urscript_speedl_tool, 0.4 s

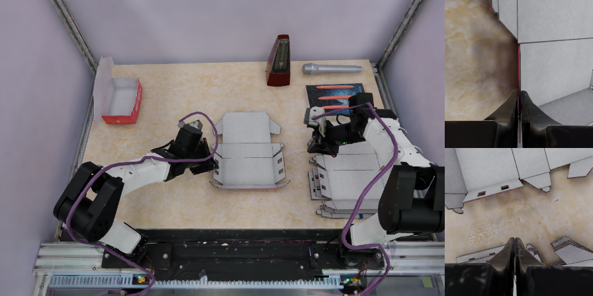R 240 840 460, -73 66 19, 26 1 97, 0. L -59 911 444, 44 76 48, 86 -51 2, 2. Camera 969, -3 87 49, 100 4 0

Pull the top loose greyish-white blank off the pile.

speedl(in_tool([-0.047, 0.007, 0.091, 0.25, 0.02, -0.22]), a=5) # right
rq_move(255) # right
speedl(in_tool([-0.007, -0.008, 0.009, 0.00, 0.00, -0.01]), a=5) # left
rq_move(255) # left
